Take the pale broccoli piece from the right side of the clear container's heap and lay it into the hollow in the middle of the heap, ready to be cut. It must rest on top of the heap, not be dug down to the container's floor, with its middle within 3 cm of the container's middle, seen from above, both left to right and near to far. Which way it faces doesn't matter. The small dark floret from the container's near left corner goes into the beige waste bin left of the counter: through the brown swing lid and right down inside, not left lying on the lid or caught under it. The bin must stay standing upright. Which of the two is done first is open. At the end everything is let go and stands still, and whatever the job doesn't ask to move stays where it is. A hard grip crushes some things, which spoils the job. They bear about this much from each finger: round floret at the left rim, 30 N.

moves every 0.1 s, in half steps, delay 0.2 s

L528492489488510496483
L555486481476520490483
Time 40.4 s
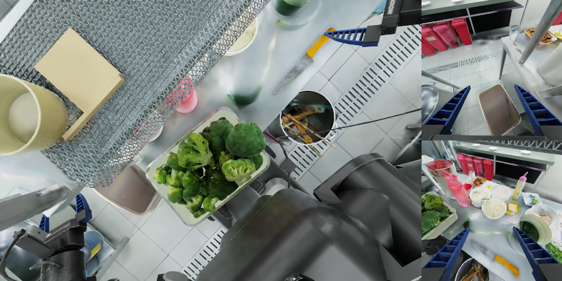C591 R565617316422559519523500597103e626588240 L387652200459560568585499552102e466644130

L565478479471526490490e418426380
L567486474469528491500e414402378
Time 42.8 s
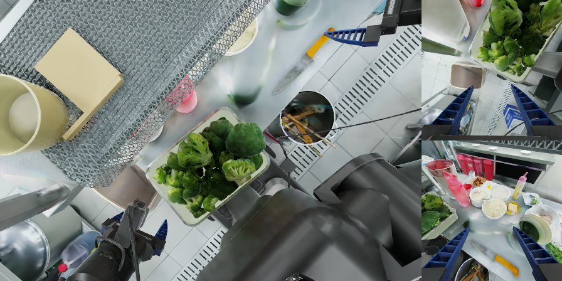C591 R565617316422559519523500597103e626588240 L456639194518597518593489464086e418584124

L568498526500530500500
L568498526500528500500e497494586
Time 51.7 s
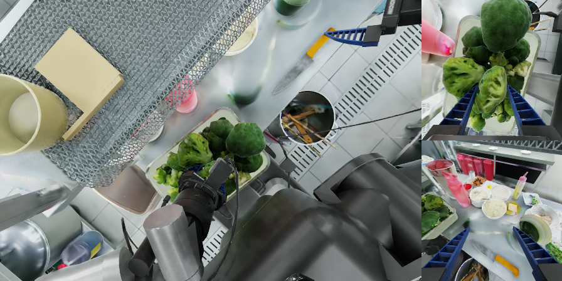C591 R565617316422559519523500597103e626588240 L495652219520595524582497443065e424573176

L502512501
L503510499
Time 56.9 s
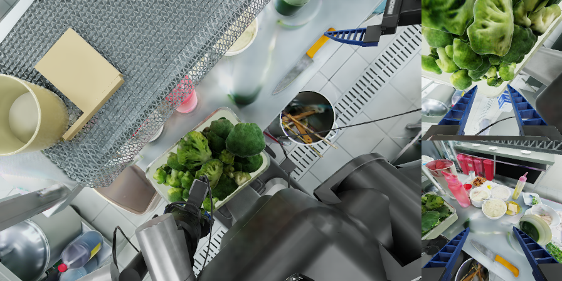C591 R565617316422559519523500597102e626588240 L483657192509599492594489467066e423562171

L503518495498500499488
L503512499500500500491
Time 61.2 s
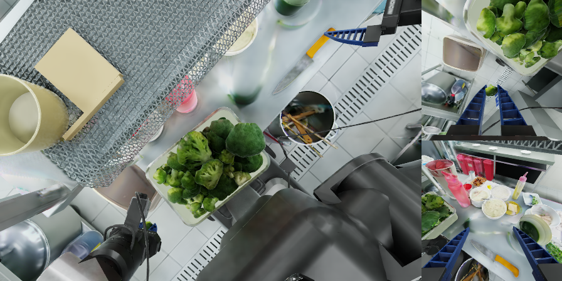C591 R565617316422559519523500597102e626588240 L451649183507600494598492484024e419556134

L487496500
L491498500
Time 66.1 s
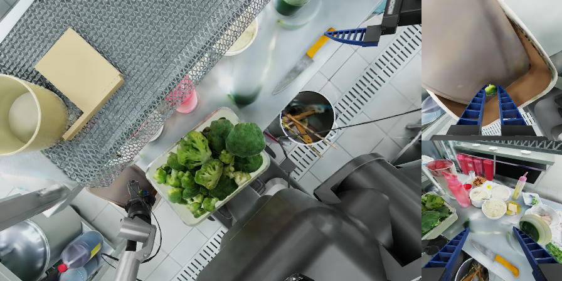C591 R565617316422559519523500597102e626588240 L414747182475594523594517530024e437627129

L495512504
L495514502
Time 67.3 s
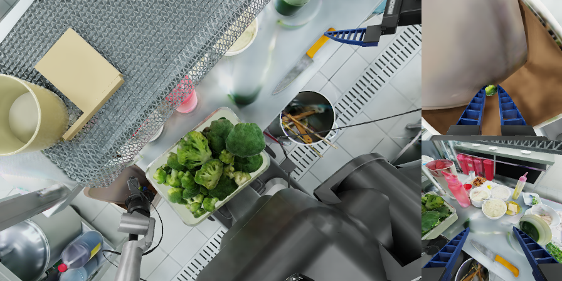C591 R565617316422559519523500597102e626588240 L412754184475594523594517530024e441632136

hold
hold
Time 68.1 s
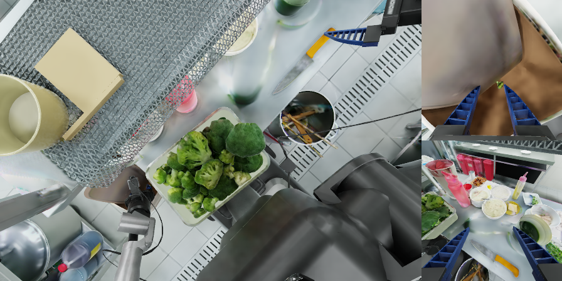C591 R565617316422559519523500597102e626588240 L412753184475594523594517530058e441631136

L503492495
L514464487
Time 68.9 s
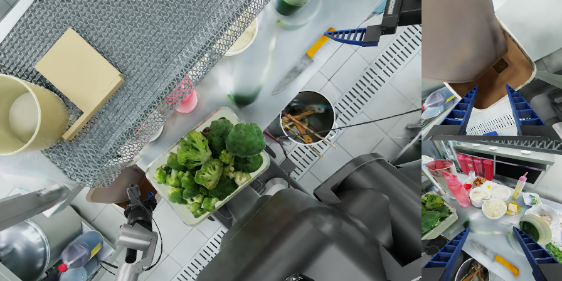C591 R565617316422559519523500597102e626588240 L418733179475594523594517531063e435620119

L515394488
L509436496
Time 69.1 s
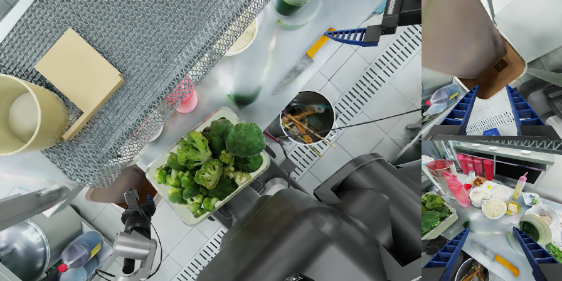C591 R565617316422559519523500597102e626588240 L421720178475594523593517531063e433612112

L503480499
hold
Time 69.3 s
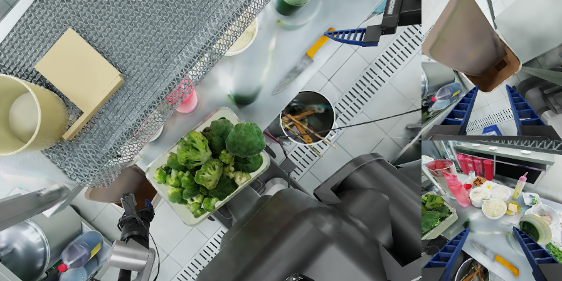C591 R565617316422559519523500597102e626588240 L422713177475594523594517531063e432608110

hold
hold
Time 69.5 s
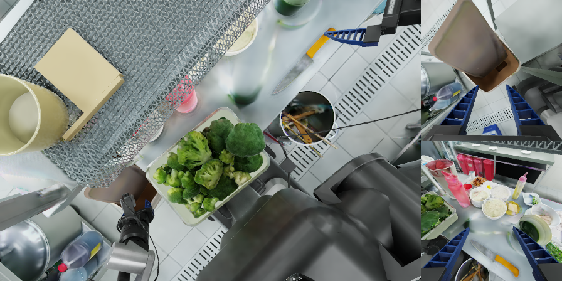C591 R565617316422559519523500597102e626588240 L422712177475594523594517531063e431607109

hold
hold
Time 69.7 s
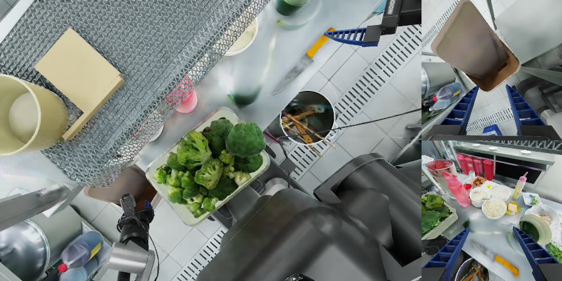C591 R565617316422559519523500597102e626588240 L422712177475594523594517531063e431607109

hold
hold
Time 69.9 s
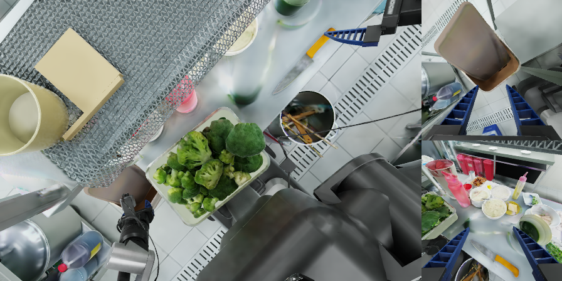C591 R565617316422559519523500597102e626588240 L422712177475594523594517531063e431607109

hold
hold
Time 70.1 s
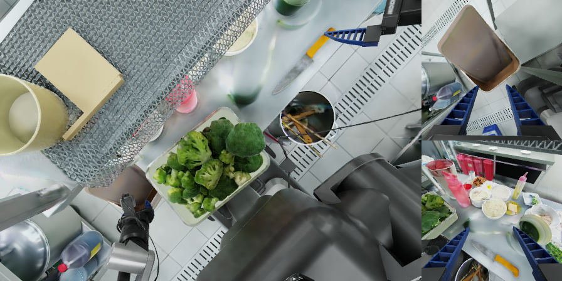C591 R565617316422559519523500597102e626588240 L422712177475594523594517531063e431607109

hold
hold
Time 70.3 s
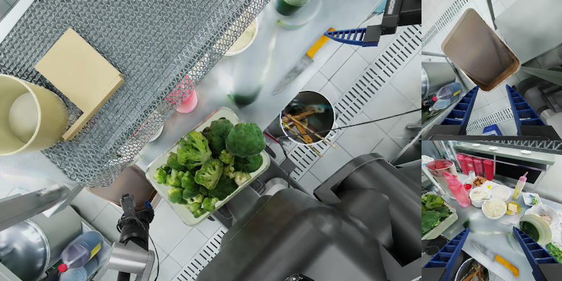C591 R565617316422559519523500597102e626588240 L422712177475594523594517531063e431607109

hold
hold
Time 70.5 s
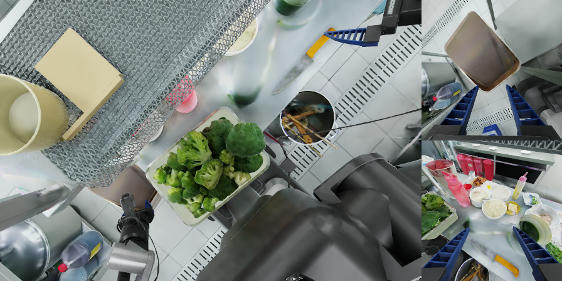C591 R565617316422559519523500597102e626588240 L422712177475594523594517531063e431607109

hold
hold
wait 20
done
